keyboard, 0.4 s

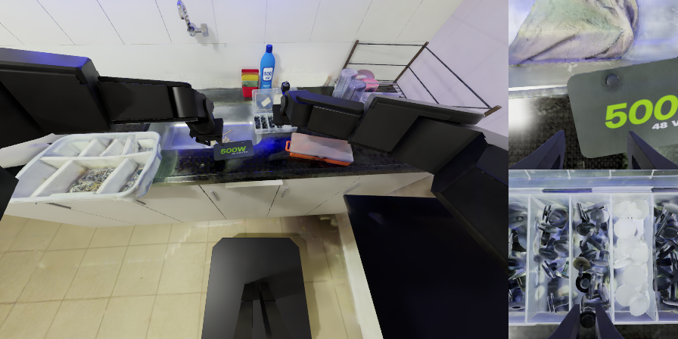R 116 411 464, -5 87 48, 99 0 10, 9. L -142 415 353, 7 99 12, 100 -7 1, 41. Base. Camera 468, 1 87 50, 100 -1 0

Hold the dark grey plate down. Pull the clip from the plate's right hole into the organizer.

R> r1 w1 x7 L> d6 w26 k3 q7 j4
